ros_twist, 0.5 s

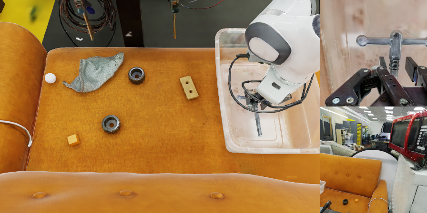R 437 418 26, -5 -1 -100, 3 100 -1, 36. Camera 772 103 674, -46 0 -89, 1 100 0

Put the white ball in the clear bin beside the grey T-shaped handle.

twist: {linear: {x: -0.008, y: 0.000, z: 0.054}, angular: {x: 0.00, y: 0.00, z: 0.00}}
gripper: {position: 0.050}
